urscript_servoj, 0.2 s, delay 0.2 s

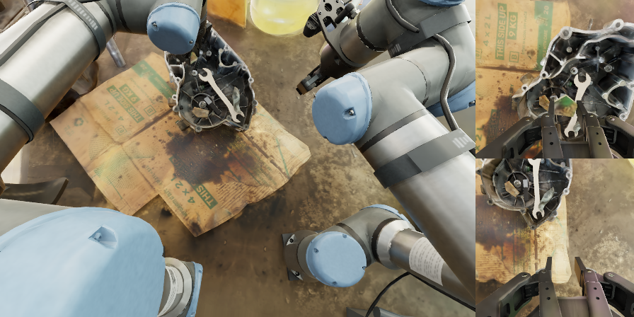R joints -70 -65 -117 -69 93 -16, 410 -241 326, 30 15 -94, 57 -82 5, 33. L joints -102 -99 -93 -66 100 -57, 573 53 283, 25 13 -96, 70 -71 8, 32. Camera 54 -18 755, 37 -7 -93, -9 -100 3
servoj([-1.2246, -1.1316, -2.0459, -1.1977, 1.6152, -0.2761]) # right
rq_move(158) # right
servoj([-1.7776, -1.7243, -1.6154, -1.1571, 1.7509, -0.9878]) # left
rq_move(161) # left

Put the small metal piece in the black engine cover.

rq_move(159) # right
servoj([-1.7763, -1.8808, -1.8297, -0.7462, 1.7726, -0.9774]) # left
rq_move(255) # left
